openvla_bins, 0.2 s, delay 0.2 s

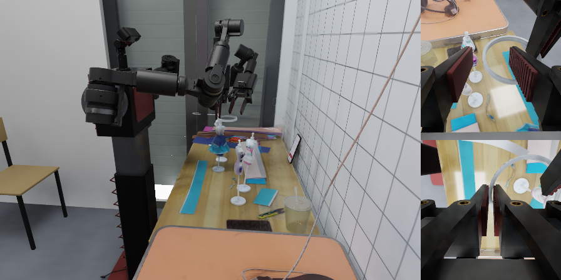R 34 -106 1193, 0 94 35, 99 4 -10, 5. L 113 -130 1195, -30 80 -52, -93 -13 34, 43. Camera 640, 0 -94 -34

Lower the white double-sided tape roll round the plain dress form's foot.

128 128 128 128 128 128 0 131 131 126 128 128 128 116
